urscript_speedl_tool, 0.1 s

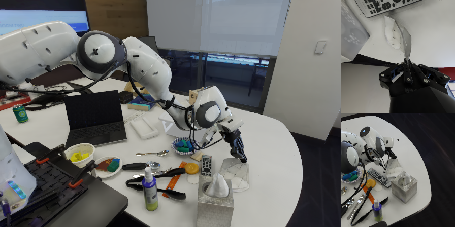R 296 535 593, 47 85 -23, 43 0 90, 9. Camera 646, -1 46 89, 100 2 0

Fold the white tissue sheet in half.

speedl(in_tool([0.011, -0.085, 0.016, 0.00, 0.00, 0.00]), a=5)
rq_move(254)
